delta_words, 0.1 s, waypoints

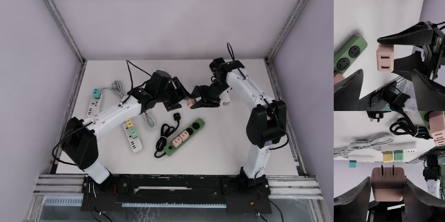R 102 771 478, -49 87 -9, 17 -1 -99, 41. L 57 736 470, 63 62 47, 65 -75 12, 65. Camera 945, -2 87 49, 100 3 0

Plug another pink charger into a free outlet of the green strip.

R right 1 down 1 tipaway 0 close 41 L right 3 down 5 away 6 tipaway 2 tipright 2 close 1
